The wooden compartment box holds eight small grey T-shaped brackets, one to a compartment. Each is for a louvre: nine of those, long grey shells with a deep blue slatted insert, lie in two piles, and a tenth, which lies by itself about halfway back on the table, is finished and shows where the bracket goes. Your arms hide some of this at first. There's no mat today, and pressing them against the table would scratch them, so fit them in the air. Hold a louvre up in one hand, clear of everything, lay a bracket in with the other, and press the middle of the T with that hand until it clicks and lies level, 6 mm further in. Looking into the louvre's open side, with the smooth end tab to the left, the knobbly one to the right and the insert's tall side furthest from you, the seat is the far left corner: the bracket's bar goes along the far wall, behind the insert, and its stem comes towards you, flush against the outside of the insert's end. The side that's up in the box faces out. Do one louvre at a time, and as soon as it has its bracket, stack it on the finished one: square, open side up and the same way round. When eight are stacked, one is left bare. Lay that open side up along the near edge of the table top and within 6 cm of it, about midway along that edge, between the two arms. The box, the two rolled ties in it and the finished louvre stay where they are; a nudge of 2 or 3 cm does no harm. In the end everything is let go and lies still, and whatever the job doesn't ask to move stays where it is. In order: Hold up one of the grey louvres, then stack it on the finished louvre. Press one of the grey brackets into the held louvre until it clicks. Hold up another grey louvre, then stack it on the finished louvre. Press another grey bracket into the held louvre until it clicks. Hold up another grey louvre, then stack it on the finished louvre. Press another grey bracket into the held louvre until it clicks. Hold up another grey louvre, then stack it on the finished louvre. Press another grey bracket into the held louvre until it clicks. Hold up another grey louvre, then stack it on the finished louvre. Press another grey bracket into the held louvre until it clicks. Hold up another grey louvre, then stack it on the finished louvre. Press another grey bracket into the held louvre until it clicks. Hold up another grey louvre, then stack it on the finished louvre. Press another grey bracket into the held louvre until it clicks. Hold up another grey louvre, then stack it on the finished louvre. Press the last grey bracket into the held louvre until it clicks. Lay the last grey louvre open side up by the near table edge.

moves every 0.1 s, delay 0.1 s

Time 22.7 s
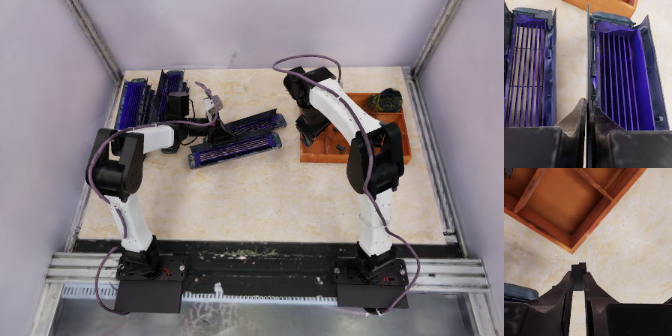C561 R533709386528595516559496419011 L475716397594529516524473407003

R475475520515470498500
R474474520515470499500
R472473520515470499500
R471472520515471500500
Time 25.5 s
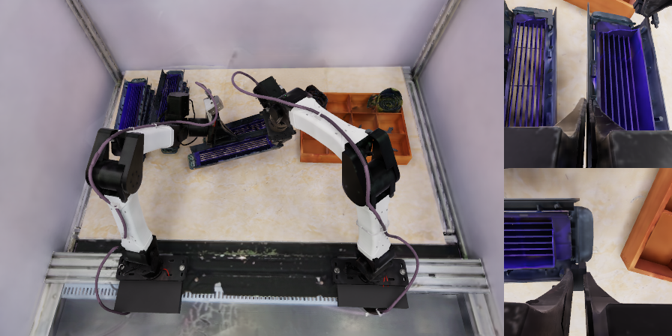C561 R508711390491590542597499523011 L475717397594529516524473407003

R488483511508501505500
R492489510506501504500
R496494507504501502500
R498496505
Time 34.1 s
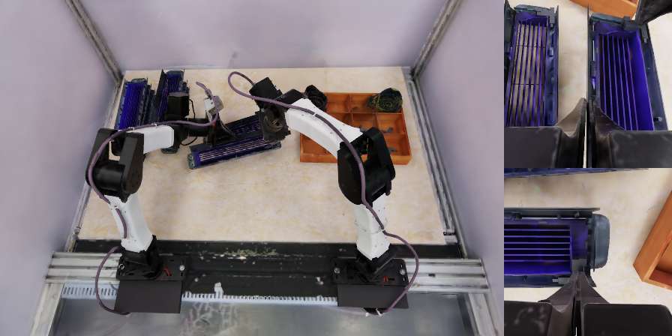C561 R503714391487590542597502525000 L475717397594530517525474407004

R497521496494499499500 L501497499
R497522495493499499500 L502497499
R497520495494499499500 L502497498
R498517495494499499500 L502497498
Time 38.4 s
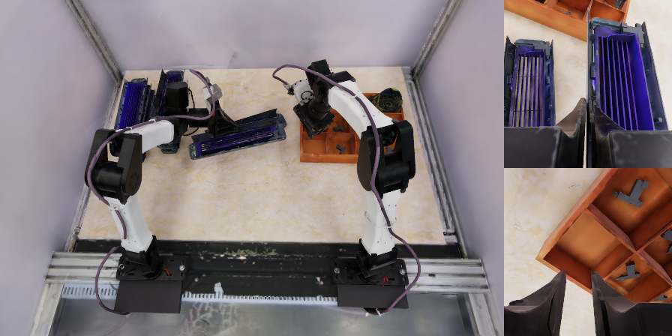C561 R538715397480595524580502560026 L479706399597521514520472406003

R534501496499484498500 L492515524500487507498
R535504497498483497500 L492515524500487507498
R533505497498486498500 L491517523500487507497
R530504496498487498500 L491519522500487507498
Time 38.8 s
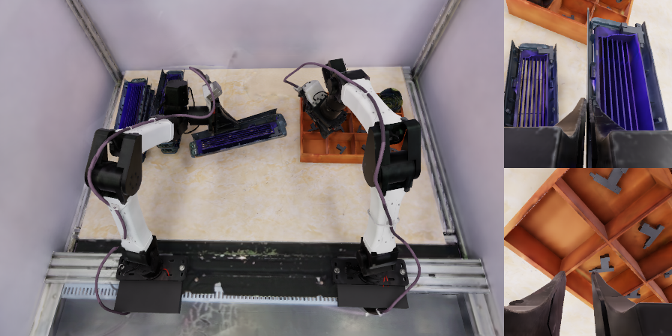C561 R549719398480596519571501570026 L479705400597521515521472406003

R523502496499489499500 L491520522500488507498
R518499496499490499500 L491522522500488507498
R516499496499492499500 L491523521500488507498
R514498496499493499500 L491523521499488507498
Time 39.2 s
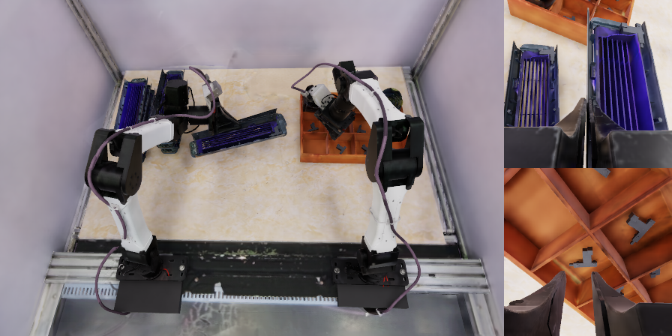C561 R554721398480597516565501576026 L479704401597520516521473406003

R513496496500494500500 L491524520499488507498
R510496497500496500500 L491525520498488507497
R508497496 L491525520498488507497
R506500496 L491525520498488507498
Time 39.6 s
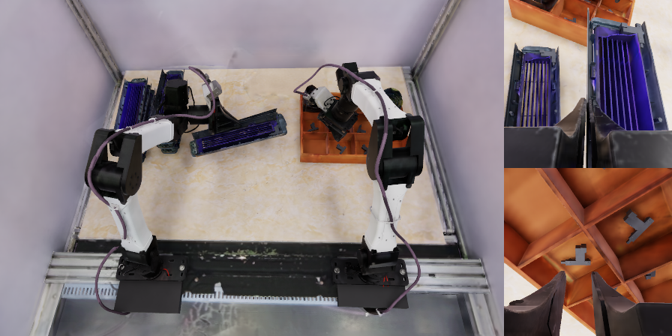C561 R557723399481597514562501579026 L479704401597520516521474406003

R505499496 L491525518498488507498
R505497496 L491523516498490507498
R505496497 L492516513499491506497
R505495497 L493510510500494504498
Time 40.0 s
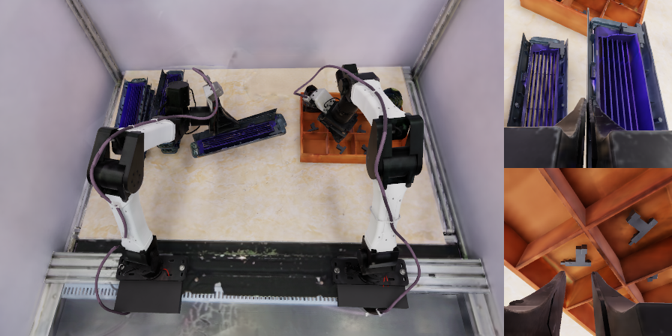C561 R557724398481597513561501579026 L479708404595524521527473408004

R505495497 L495505506500496503498
R504494497 L497504503
R503493498 L499502500
R501492500
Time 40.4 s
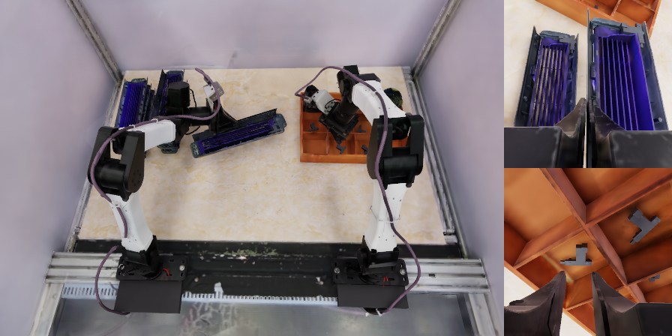C561 R558725398481597512561502579026 L478710405593526525532473409004

R500491500
R499491500
R500491501
R500492501
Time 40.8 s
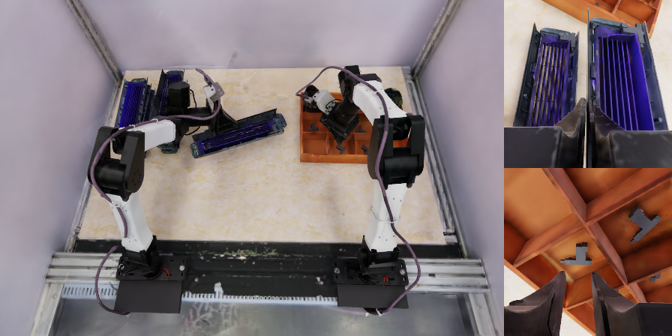C561 R558725397480597513561502579026 L477711405593527525532473409004

R500495501 L501498500
L501498500
L501498500
L501498500
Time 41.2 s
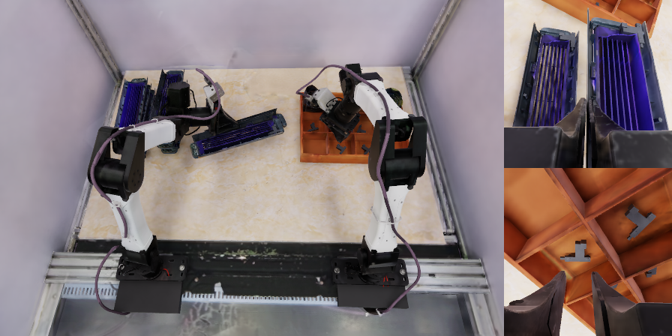C561 R558723398480597514561501579026 L477711405593527525532473409003

R500503500501500501500 L501498503
R500504500 L501499505
R500509499503501503500 L502501512
R500512500505501504500 L503503517
R500514502507502505500 L504506527
R499514506508502505500 L505507533
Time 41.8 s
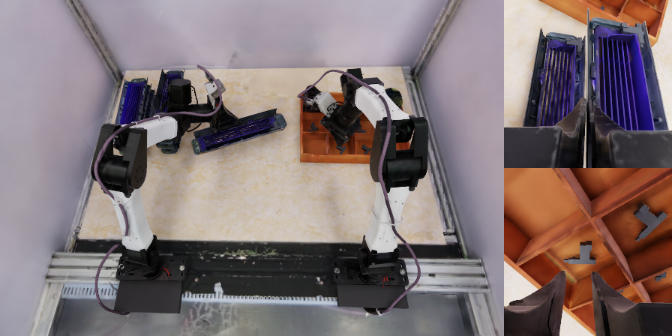C561 R559727395477596515562503579026 L479711411593527525532474409003

R498514510508501504500 L505509538
R497514510506501504500 L504510537
R497510510505501503500 L502508525
R498511508503501502500 L500512517
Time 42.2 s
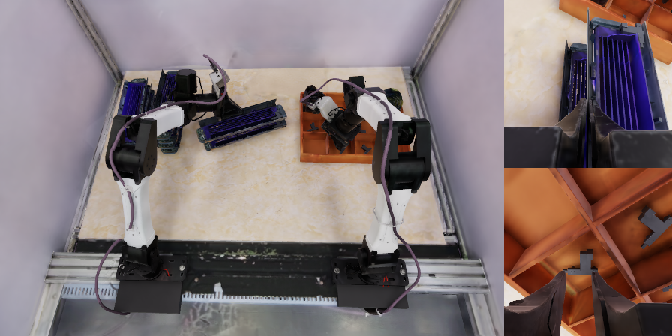C561 R559731396474595519562501578026 L481714424593527526533475409003

R499513506 L500514512
R499514504 L500512510
R499515503 L500514506
R499515502 L499513501
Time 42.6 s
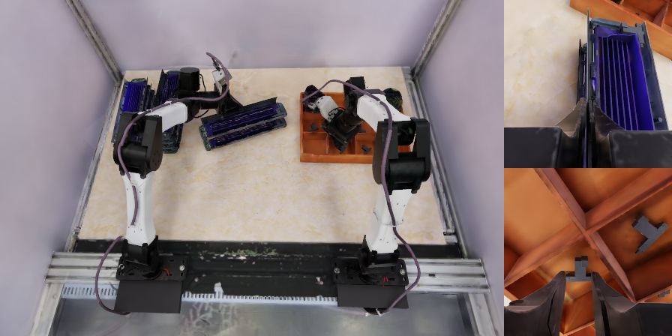C561 R558731397474594522562499578026 L481719427593527525533473409003

R499515501498501501500 L499511501
R499516500497501501500 L499508501
R500516499496501501500 L499507501503501498497
R500516499496501500500 L499505501504501498498
